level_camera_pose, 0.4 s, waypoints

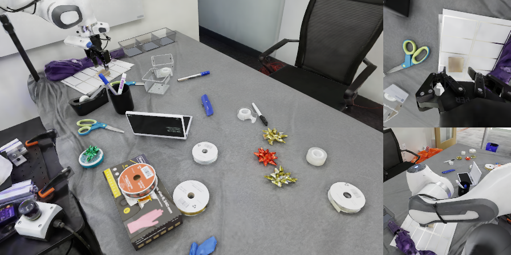R -476 561 1090, 0 100 0, -86 0 52, 70. Camera 611, -4 67 74, 100 6 0
R381640522500600500414500552070

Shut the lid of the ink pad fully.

R382639521500600500414500551030
